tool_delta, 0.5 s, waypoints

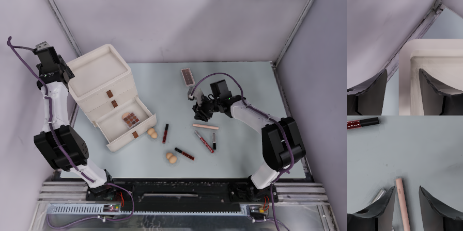R 91 850 516, -69 67 28, 34 -4 94, 33. L -503 677 609, -53 51 68, 79 -1 61, 45. Camera 949, -2 86 51, 100 2 0

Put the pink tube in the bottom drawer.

R458494487515502495499 L500500500500499500499
